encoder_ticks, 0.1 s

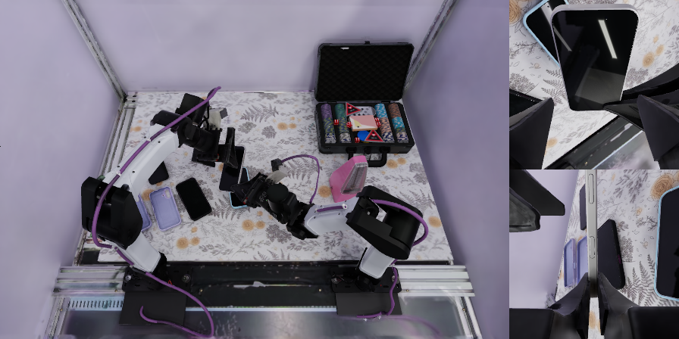R joints 58 96 34 49 16 63, 248 74 129, 72 66 -22, 21 -50 -84, 8. L joints -21 95 83 -54 24 -12, 307 112 178, 21 -52 -83, -30 -84 45, 86. Camera -171 6 965, 50 1 -87, 1 -100 -1
2709,3142,2437,2605,2226,2764,8,1813,3125,2990,1433,2319,1915,86

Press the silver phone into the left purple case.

2709,3142,2437,2605,2226,2764,0,1796,3154,2987,1460,2307,1906,85
